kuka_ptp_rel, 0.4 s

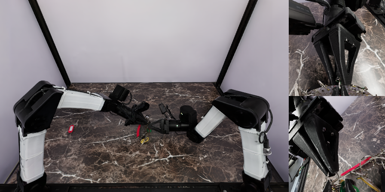R joints 41 119 40 67 -45 34, 277 -33 76, 12 98 -15, 71 -19 -68, 19. L joints -40 115 75 -10 48 41, 284 -4 92, -16 -84 -51, -98 18 2, 2. Camera -171 2 656, 76 0 -65, -1 -100 0

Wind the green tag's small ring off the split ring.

R: PTP_REL {A1 1.43, A2 -6.13, A3 0.09, A4 -12.57, A5 5.01, A6 -18.90}
R: GRIP(17.1)
L: PTP_REL {A1 0.04, A2 0.05, A3 0.20, A4 -0.20, A5 0.04, A6 0.05}
L: GRIP(0.0)
